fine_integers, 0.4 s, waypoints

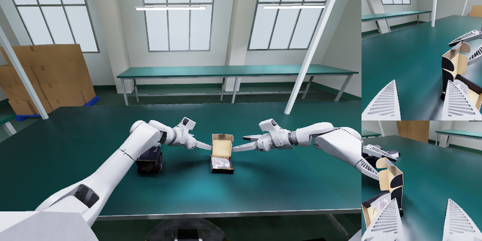R 381 -291 94, 58 57 -57, 70 -71 0, 119. L 394 -86 99, 54 -62 -57, -76 -65 -1, 119. Base. Camera -238 24 599, 87 0 -50, -1 -100 -1
38071,-29087,9427,-23247,-9610,-12116,11875,39406,-8550,9869,22583,-10423,11883,11900,0,0,0

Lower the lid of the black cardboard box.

39299,-31713,8806,-23192,-9769,-11661,11940,38118,-5439,11017,22507,-10474,11967,11903,-13,2,0
